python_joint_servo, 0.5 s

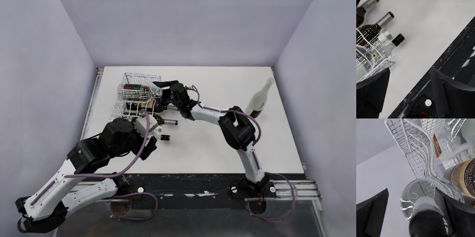R joints 43 128 91 20 7 110, 469 152 161, 77 56 -31, -42 9 -90, 71. L joints -51 42 65 -58 -1 0, 137 151 276, 54 -61 -58, -75 -66 -1, 66. Camera -158 46 961, 49 -1 -87, -1 -100 0
right.servo_j([0.755, 2.236, 1.589, 0.341, 0.123, 1.926])
right.gripper.move(0.071)
left.servo_j([-0.886, 0.735, 1.138, -1.017, -0.023, -0.007])
left.gripper.move(0.066)

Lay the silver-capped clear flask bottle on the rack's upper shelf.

right.servo_j([0.759, 2.166, 1.458, 0.364, 0.166, 1.889])
